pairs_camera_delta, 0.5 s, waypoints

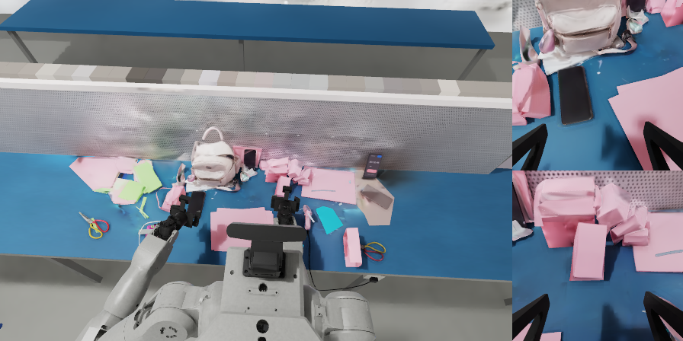R 148 136 1401, 12 -38 92, 99 12 -8, 89. L -301 183 1287, 23 -24 94, 95 26 -16, 89. Camera 1376, 1 -56 -83

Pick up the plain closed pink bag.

R: position x=-16 y=+3 z=+72 rotation rx=-0.6 ry=+0.2 rz=+1.1 grip=+1 | L: position x=+2 y=+2 z=+1 rotation rx=+0.1 ry=+0.9 rz=+0.1 grip=+1
